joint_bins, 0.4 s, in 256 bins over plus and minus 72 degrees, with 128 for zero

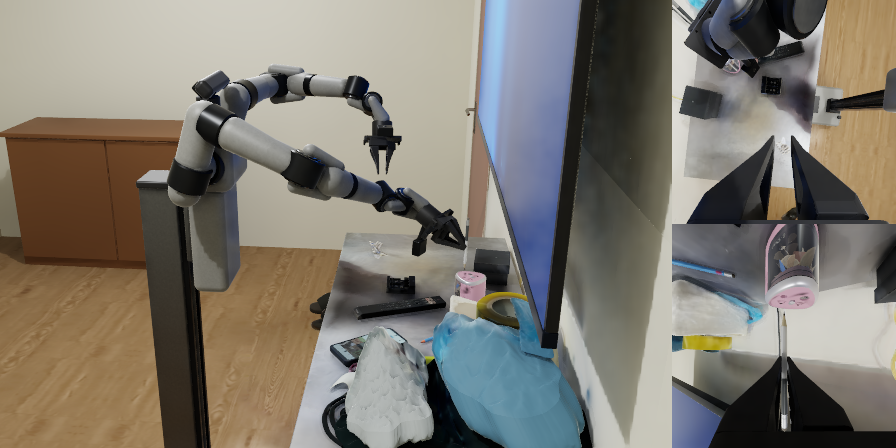R joints -71 10 -83 -72 -72 17 -74, 629 -45 162, 76 -43 -50, 49 87 -1, 6. L joints -71 74 -50 -119 33 37 -71, 418 164 293, 4 -44 -90, -99 -10 1, 19. Camera 467 -1758 836, -9 94 -34, 100 9 0

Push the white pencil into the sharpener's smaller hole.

129 127 128 129 127 128 128 0 128 128 128 128 128 128 128 55
